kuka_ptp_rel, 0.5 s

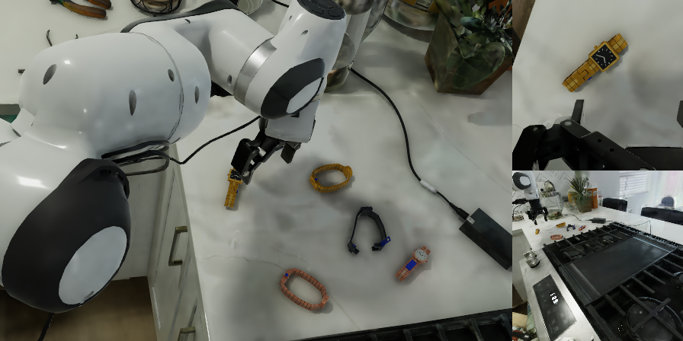R joints 21 26 -19 -91 8 115 100, 671 60 64, -2 -2 -100, 98 -18 -2, 89. Camera 75 -217 869, 56 28 -78, 64 -74 20

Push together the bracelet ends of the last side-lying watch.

PTP_REL {A1 -9.38, A2 8.42, A3 -3.55, A4 11.62, A5 4.54, A6 -4.51, A7 5.39}
GRIP(87.9)
